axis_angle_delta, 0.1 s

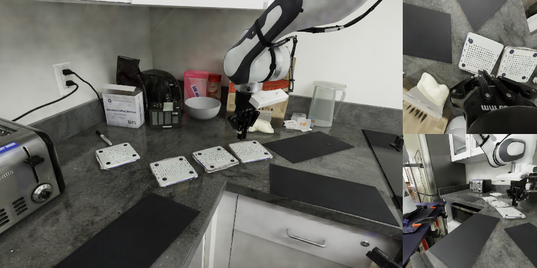R 695 -31 62, 1 -1 -100, -29 96 -1, 11. Camera 42 357 447, 84 -30 -46, -33 -95 3

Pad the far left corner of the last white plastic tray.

position: 0.2 1.6 -0.2; rotation: 0.21 0.24 -0.95 0.9; gripper: 0.0
